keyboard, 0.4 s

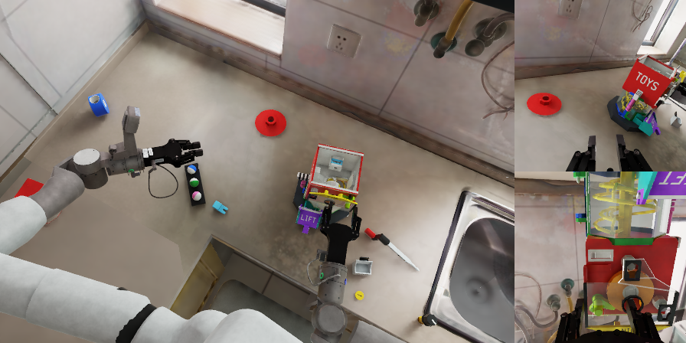R 212 827 264, 23 -1 97, -97 -1 23, 53. L -159 816 428, 94 17 28, 32 -35 -88, 24. Camera 1024, 0 91 41, 100 0 0

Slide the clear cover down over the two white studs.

R> d1 w4 x40
